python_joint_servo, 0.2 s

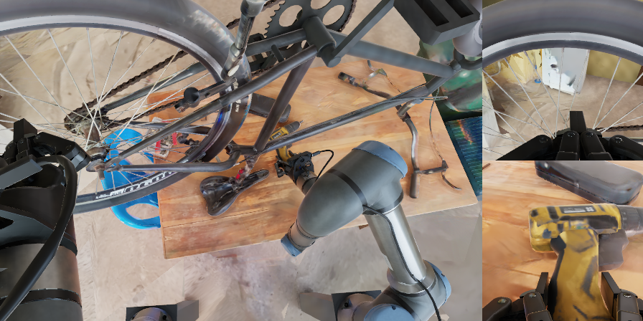R joints -55 -141 -132 57 78 8, 579 -153 33, 76 28 -58, 34 -94 0, 51. L joints -98 -56 -84 -60 119 -16, 315 276 844, 88 35 -31, 40 -91 8, 0. Camera 143 40 1168, 35 -2 -94, -6 -100 0
right.servo_j([-0.963, -2.454, -2.311, 0.989, 1.364, 0.140])
right.gripper.move(0.051)
left.servo_j([-1.710, -0.984, -1.464, -1.054, 2.068, -0.281])
left.gripper.move(0.000)

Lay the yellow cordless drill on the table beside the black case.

right.servo_j([-0.962, -2.456, -2.311, 0.992, 1.362, 0.140])
right.gripper.move(0.082)
